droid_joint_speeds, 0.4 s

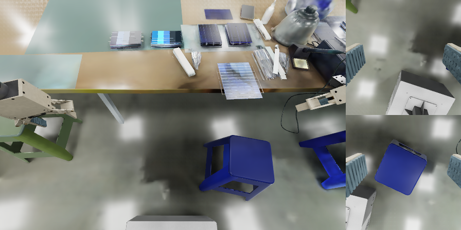R joints 76 65 93 79 -15 32 -24, 636 -439 133, 25 7 -96, 25 -97 0, 76. L joints -82 65 37 -113 -111 64 -92, 580 337 134, 16 6 -98, 34 -94 0, 76. Base. Head 0 62. Camera 382 0 541, 47 0 -88, 0 -100 1

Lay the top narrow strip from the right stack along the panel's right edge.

[0.00, 0.00, 0.00, 0.00, 0.00, 0.00, 0.00, 0.00, 0.00, 0.00, 0.00, 0.00, 0.00, 0.00, 0.00, 0.00, 0.045, 0.019, 0.000, 0.00, 0.00]
